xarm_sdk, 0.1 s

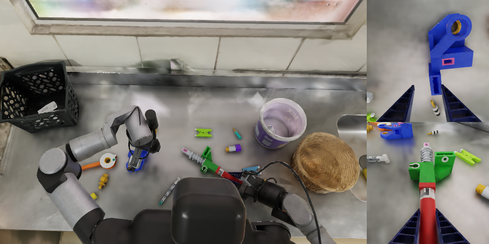R 273 -162 28, 45 78 -43, 86 -50 0, 24. L 366 174 72, -1 0 -100, 32 95 0, 44. Camera 7 32 1181, 40 0 -92, 3 -100 1
right.set_servo_cartesian([272.9, -161.7, 27.7, -179.4, -64.4, 59.1])
right.set_gripper_position(198)
left.set_servo_cartesian([366.2, 173.7, 72.0, -179.8, -0.4, 161.6])
left.set_gripper_position(359)

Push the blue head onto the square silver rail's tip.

right.set_servo_cartesian([272.9, -161.7, 27.6, -179.3, -64.4, 59.1])
right.set_gripper_position(0)
left.set_servo_cartesian([368.0, 185.7, 61.3, -180.0, -1.8, 166.5])
left.set_gripper_position(367)
